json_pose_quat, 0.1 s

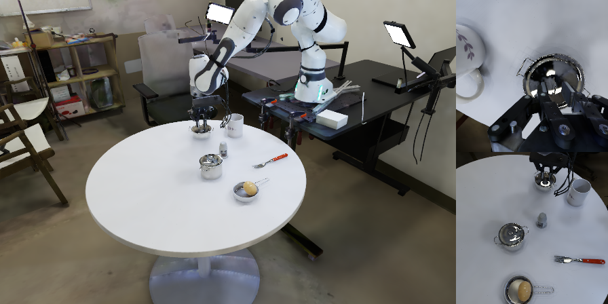R 506 -222 58, 0 0 -100, 97 -24 0, 29. Camera 1220 1002 799, -49 -69 -54, -81 58 0
{"arm": {"position": [0.506, -0.222, 0.058], "rotation": [0.001, -0.787, -0.617, -0.002], "gripper": 0.029}}

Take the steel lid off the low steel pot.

{"arm": {"position": [0.506, -0.222, 0.057], "gripper": 0.000}}
